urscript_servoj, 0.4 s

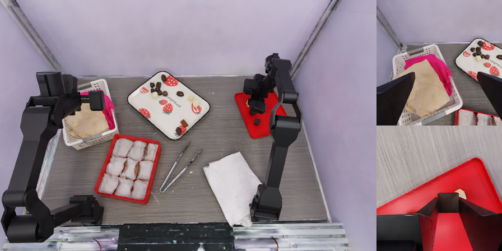R joints -9 137 118 -70 -15 -85, 469 -339 66, 6 25 -97, 97 -24 0, 23. L joints 0 70 74 -44 -1 1, 353 309 284, 76 2 -65, 0 -100 -3, 86. Camera -115 -48 920, 48 0 -88, -1 -100 0
servoj([-0.1649, 2.3842, 2.0632, -1.2292, -0.2563, -1.4912]) # right
rq_move(187) # right
servoj([0.0033, 1.2286, 1.2915, -0.7760, -0.0137, 0.0223]) # left
rq_move(1) # left

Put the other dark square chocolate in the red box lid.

servoj([-0.2829, 2.5043, 2.1607, -1.2126, -0.2564, -1.5021]) # right
rq_move(208) # right
rq_move(0) # left
